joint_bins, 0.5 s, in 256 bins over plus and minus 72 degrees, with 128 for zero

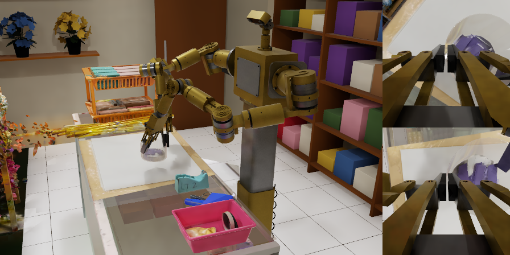R joints -21 80 44 -66 61 97 -29, 447 -35 136, 3 34 -94, 100 -7 1, 3. L joints 11 92 -21 -56 -61 75 -14, 561 -7 137, 26 -39 -88, -83 -56 0, 4. Camera 945 1675 872, -33 -88 -34, -94 35 0

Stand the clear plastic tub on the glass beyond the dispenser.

128 128 128 129 128 128 127 97 128 128 128 128 128 128 129 0
